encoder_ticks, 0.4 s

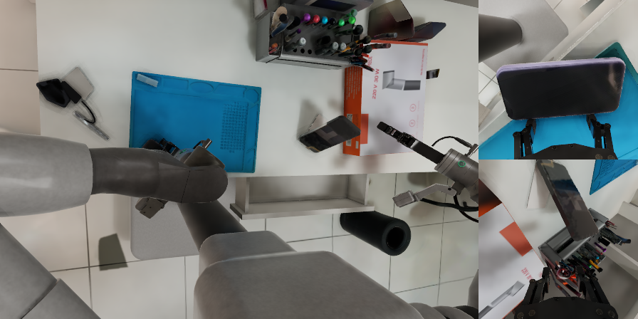R joints -58 55 48 -112 -79 -58 -9, 304 -354 295, 48 55 -69, 4 77 64, 38. L joints -82 39 123 -125 46 -29 -60, 213 115 152, 0 0 -100, 61 79 0, 72. Camera 294 207 892, -11 -31 -94, 5 -95 31
1393,2677,2594,769,1153,1392,1950,38,1119,2494,3444,631,2567,1713,1366,72

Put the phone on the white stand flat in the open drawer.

1340,2960,2622,824,883,1386,1630,49,1102,2485,3461,631,2563,1722,1375,72
